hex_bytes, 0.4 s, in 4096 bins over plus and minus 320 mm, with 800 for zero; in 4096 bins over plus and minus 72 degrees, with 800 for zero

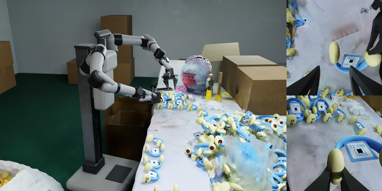R 123 647 1674, 61 47 64, 79 -31 -53, 13. L 191 555 1659, 13 96 -25, -93 21 30, 43. Camera 820, 0 34 94, 100 0 0

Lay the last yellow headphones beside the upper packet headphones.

7998017EC7FF80A83CEB7800801803800800800826
